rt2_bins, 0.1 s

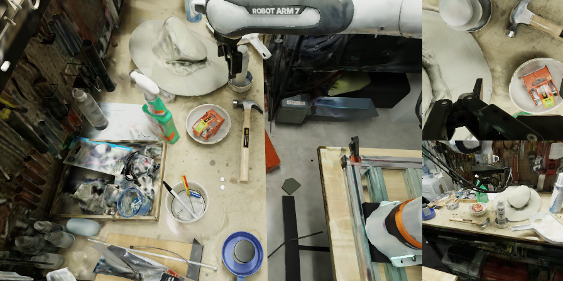R 510 -378 190, -1 4 -100, -38 93 4, 88. Camera 508 162 790, 4 -45 -89, -100 -8 -1

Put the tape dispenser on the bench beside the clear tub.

0 132 137 125 127 128 138 17
